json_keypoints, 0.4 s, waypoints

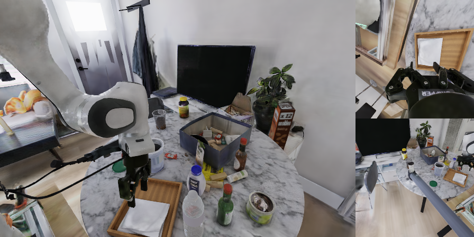R 291 -91 137, -27 -15 -95, 88 37 -30, 70. Camera 153 -401 572, 66 58 -48, 64 -77 -6
{"arm": {"points": [323.4, -72.9, 251.6, 251.9, -107.9, 151.1, 330.8, -74.1, 123.7]}}

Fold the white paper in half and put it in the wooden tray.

{"arm": {"points": [324.8, -71.1, 251.1, 252.2, -105.6, 151.2, 331.0, -71.3, 123.0]}}
